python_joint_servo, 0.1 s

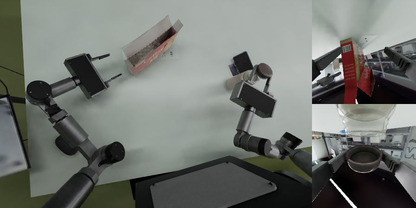R joints 100 -66 -138 -129 -64 101 -116, 411 -443 200, 76 -64 -8, 65 76 -1, 67. L joints -111 -116 67 -96 -27 94 -89, 595 157 65, 40 -76 -51, 92 32 23, 92. Torso joints 577. Base. Camera 342 104 723, 6 -15 -99, -22 -97 13
right.servo_j([1.743, -1.158, -2.405, -2.259, -1.124, 1.767, -2.021])
right.gripper.move(0.067)
left.servo_j([-1.934, -2.031, 1.178, -1.672, -0.467, 1.644, -1.551])
left.gripper.move(0.092)
torso.move(0.577)
base.move(0.000, 0.000, 0.000)

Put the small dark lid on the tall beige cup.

right.servo_j([1.740, -1.155, -2.411, -2.247, -1.125, 1.765, -2.003])
right.gripper.move(0.055)
